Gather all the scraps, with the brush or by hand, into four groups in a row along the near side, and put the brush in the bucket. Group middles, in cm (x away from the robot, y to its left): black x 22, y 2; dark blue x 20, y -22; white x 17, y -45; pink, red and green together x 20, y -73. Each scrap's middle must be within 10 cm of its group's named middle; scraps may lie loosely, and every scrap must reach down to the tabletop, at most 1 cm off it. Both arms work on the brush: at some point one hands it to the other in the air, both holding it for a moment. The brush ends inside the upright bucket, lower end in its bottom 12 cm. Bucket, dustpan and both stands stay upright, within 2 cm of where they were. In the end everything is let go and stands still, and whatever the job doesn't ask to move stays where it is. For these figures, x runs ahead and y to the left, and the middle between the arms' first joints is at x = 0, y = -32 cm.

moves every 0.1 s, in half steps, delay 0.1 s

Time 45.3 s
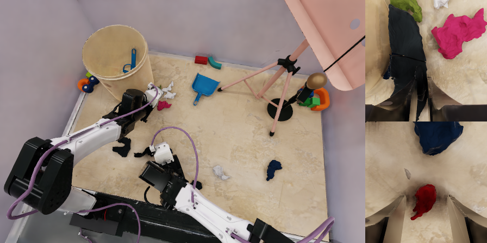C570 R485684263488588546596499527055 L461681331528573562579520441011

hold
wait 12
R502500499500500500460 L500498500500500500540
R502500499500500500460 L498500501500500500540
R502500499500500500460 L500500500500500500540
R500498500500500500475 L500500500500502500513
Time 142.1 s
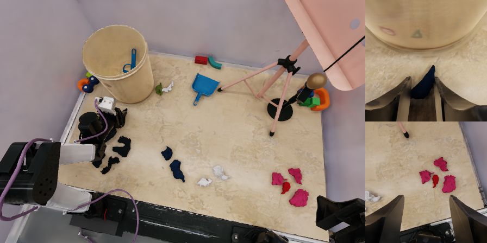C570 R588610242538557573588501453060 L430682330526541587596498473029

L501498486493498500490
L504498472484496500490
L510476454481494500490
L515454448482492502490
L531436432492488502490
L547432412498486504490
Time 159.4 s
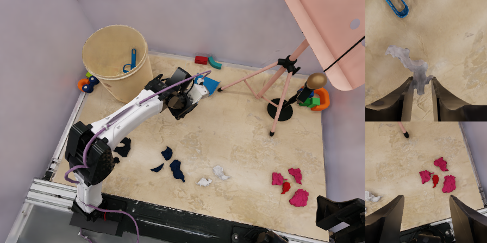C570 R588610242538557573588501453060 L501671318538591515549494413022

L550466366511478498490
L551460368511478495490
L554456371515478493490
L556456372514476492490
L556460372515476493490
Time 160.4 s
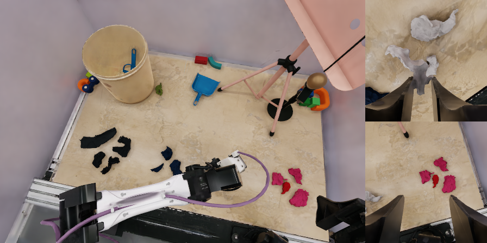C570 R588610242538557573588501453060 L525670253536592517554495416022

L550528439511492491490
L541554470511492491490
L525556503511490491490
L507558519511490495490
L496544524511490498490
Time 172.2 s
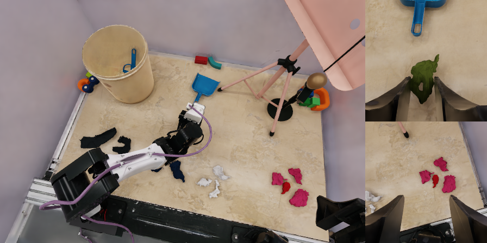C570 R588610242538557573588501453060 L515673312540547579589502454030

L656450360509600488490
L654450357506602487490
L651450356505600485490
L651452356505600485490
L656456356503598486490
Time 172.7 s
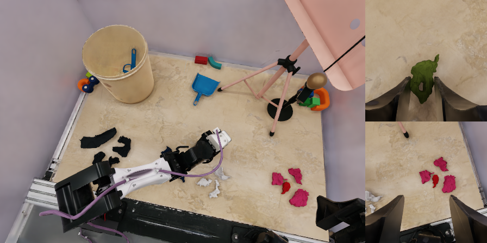C570 R588610242538557573588501453060 L535672288574548548555499416030

L652468353501598490490
L642478352500594496490
L634482350500590496490
L632480351500582496490
L628478353500576496490
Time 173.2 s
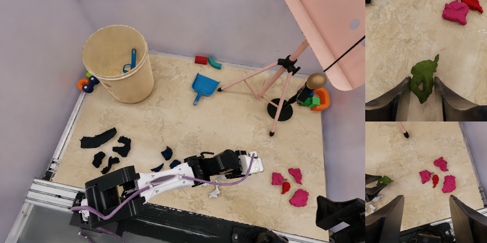C570 R588610242538557573588501453060 L560671264589546503505496400030

L626478369501566490490
L620480382503556486490
L592506409503542489490
L570530427502532492490
L547538446501522495490
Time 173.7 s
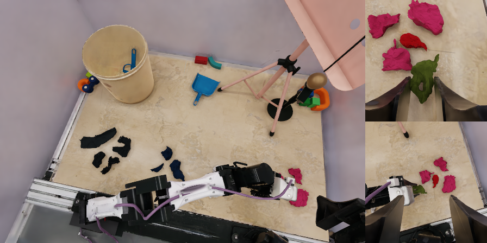C570 R588610242538557573588501453060 L583675244586543473472496404030

L538534458502514492490
L530514468501512490490
L527494472502510487490
L521494473501510490490
L515494474502508492490
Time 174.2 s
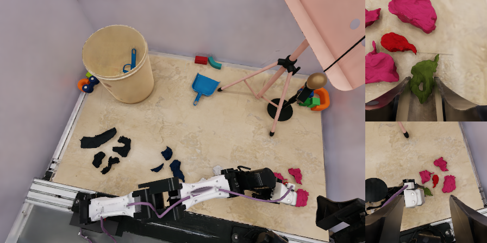C570 R588610242538557573588501453060 L586682241585543470469496405030

L513494476501508495490
L513494476501508495490
L513494476501508495490
L513494476501508495490
L510494478500508496490
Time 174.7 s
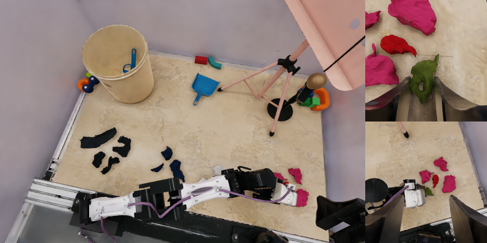C570 R588610242538557573588501453060 L587682240585542470468497405030

L506494482501506497490
L502494492
L501494497
L501494502
L502494503
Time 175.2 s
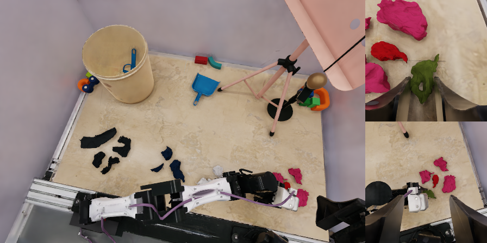C570 R588610242538557573588501453060 L587682238585542467465497406030

L502494503
L500494504
L500494504
L500494504
L499494503
L500494504
L500496504
L499494503500500500522
L499494503500500500522
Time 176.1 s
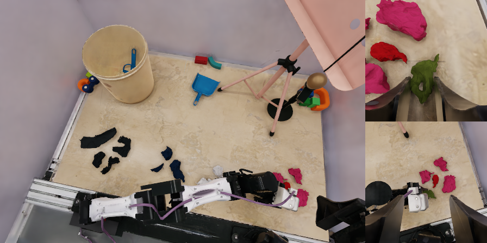C570 R588610242538557573588501453060 L587682237585542467465497406030

L495480503500500500521
L491466505
L474428516500492500500
L457392526499486498500
L424364549501472486500
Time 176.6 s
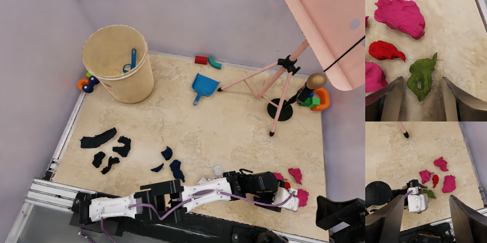C570 R588610242538557573588501453060 L586681237584543466465496407051

L404344573502458473500
L376376592503446470500
L369408604501440471500
L360442600500438474500
L354460594499436479500
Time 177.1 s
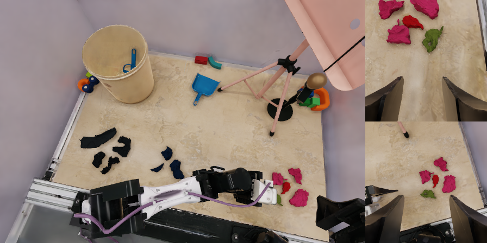C570 R588610242538557573588501453060 L562666247590540486485498401051

L349462590499436479500
L349456590501434478500
L347456587504436479500
L343464584503438482500
L343468577504444484500
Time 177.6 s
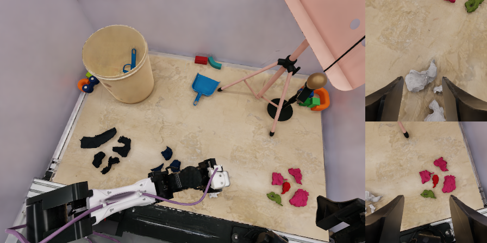C570 R588610242538557573588501453060 L527665261590538519521499402051

L344472574504450484500
L346478571503454486500
L347486568503458489500
L376488557503464489500
L399492545501472490500
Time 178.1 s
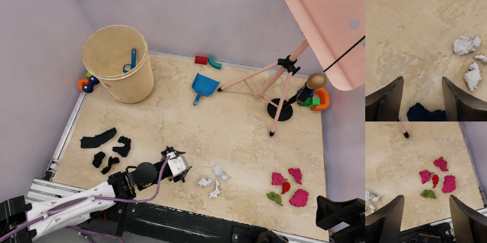C570 R588610242538557573588501453060 L501660273585532542545500410051

L442504524500484496500
L465514508496492498500
L484518496
L487520494
L488516496
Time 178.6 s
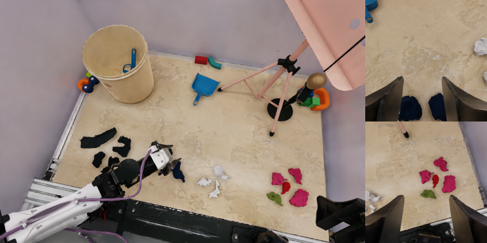C570 R588610242538557573588501453060 L493658278582528550552500415051

L488516496
L489512497
L494502501
L499492503
L504488502
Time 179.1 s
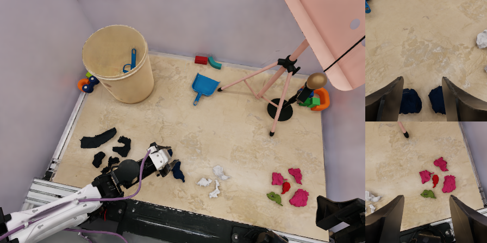C570 R588610242538557573588501453060 L491662277581531550553499415051

L503490501
L503492501
L503496501
hold
hold
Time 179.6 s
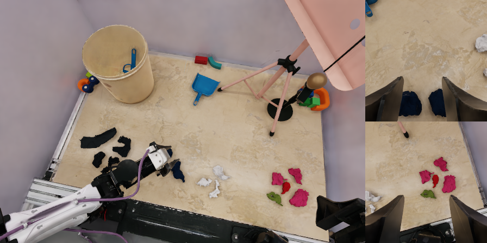C570 R588610242538557573588501453060 L491660277581529551553498415051

hold
hold
hold
hold
hold
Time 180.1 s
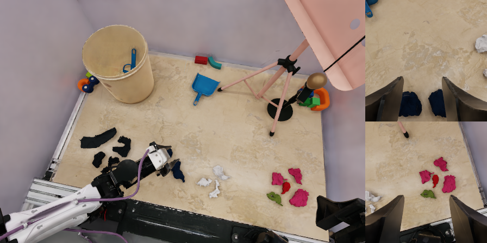C570 R588610242538557573588501453060 L491660278581529551553498415051

hold
hold
hold
hold
hold
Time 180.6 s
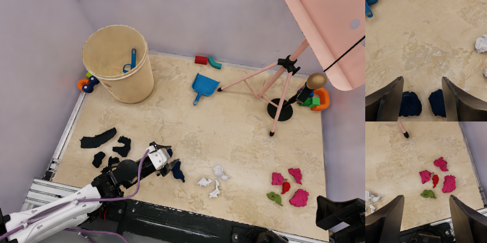C570 R588610242538557573588501453060 L491660278581529551553498415051

hold
hold
hold
hold
hold
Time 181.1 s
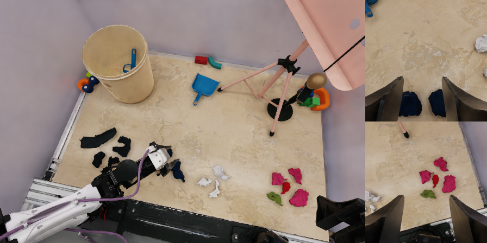C570 R588610242538557573588501453060 L491660278581529551553498415051

done
